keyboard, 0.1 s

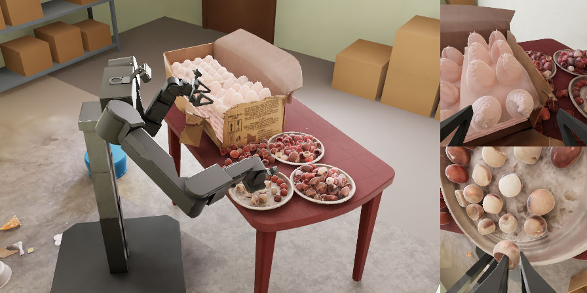R 116 1143 1374, -9 92 39, 40 39 -83, 12. L -48 953 1791, 92 37 13, 14 1 -99, 99. Camera 1217, 0 56 83, 100 0 0

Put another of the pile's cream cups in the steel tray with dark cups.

R> f3 x5
